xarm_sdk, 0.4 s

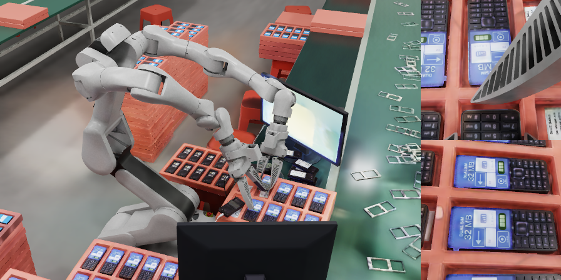R 614 -138 126, 52 -11 -85, -8 -99 9, 118. L 621 -33 116, -5 -49 -87, -99 10 0, 44. Camera 884 -1409 1266, -28 78 -56, 94 34 0
right.set_servo_cartesian([614.0, -137.7, 125.8, 174.1, -31.6, -1.3])
right.set_gripper_position(838)
left.set_servo_cartesian([620.7, -33.4, 115.9, -179.9, -29.7, -95.9])
left.set_gripper_position(314)

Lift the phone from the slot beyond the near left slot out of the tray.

right.set_servo_cartesian([615.9, -155.8, 150.4, 173.7, -31.9, -1.6])
right.set_gripper_position(843)
left.set_servo_cartesian([621.7, -33.2, 144.6, -179.8, -29.8, -95.8])
left.set_gripper_position(262)
